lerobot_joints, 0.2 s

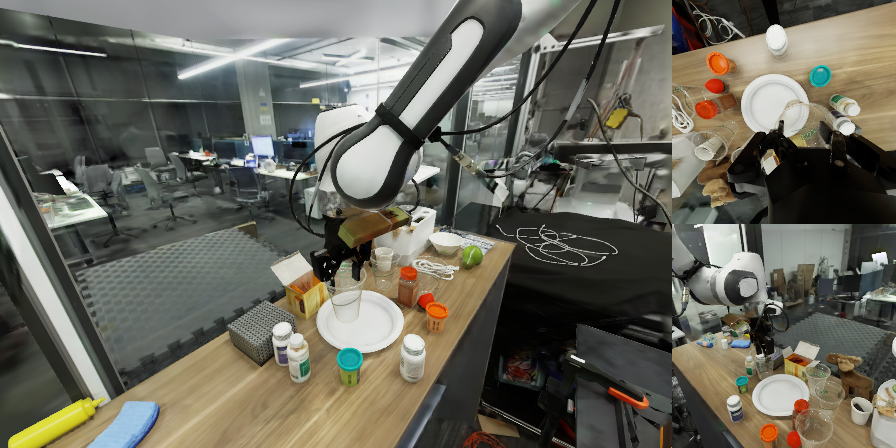R joints -1 26 8 -116 -10 144 24, 605 70 163, 3 -3 -100, 19 98 -2, 58. Camera 286 427 488, 64 -68 -37, -74 -67 -4
{"j1.pos": -1.0, "j2.pos": 26.3, "j3.pos": 8.0, "j4.pos": -116.2, "j5.pos": -9.9, "j6.pos": 143.7, "j7.pos": 23.7, "grip.pos": 71}

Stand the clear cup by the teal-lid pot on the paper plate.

{"j1.pos": -3.2, "j2.pos": 33.2, "j3.pos": 8.2, "j4.pos": -111.1, "j5.pos": -8.6, "j6.pos": 143.7, "j7.pos": 19.4, "grip.pos": 71}
